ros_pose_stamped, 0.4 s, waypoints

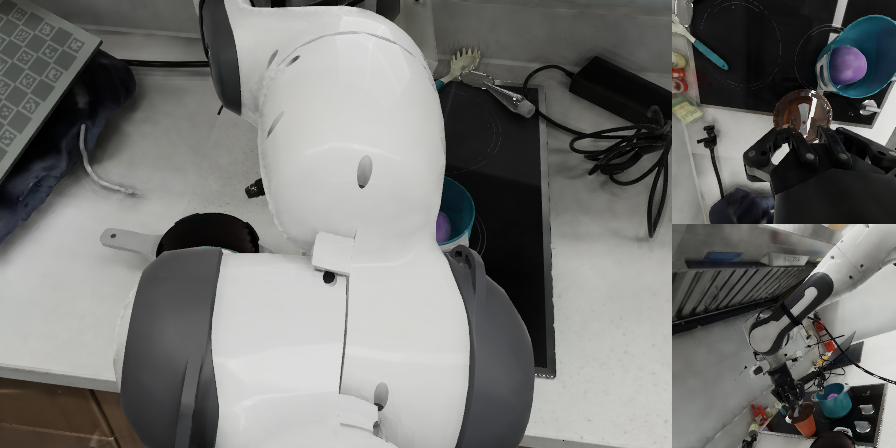R 765 66 96, -1 0 -100, -99 -14 1, 33. Camera 77 -34 758, 64 10 -76, 14 -99 -1
pose: {position: {x: 0.7650, y: 0.0658, z: 0.0958}, orientation: {x: 0.756, y: -0.655, z: -0.002, w: 0.002}}
gripper: {position: 0.0326}

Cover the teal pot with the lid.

pose: {position: {x: 0.7609, y: 0.0643, z: 0.0936}, orientation: {x: 0.758, y: -0.652, z: -0.003, w: 0.002}}
gripper: {position: 0.0319}
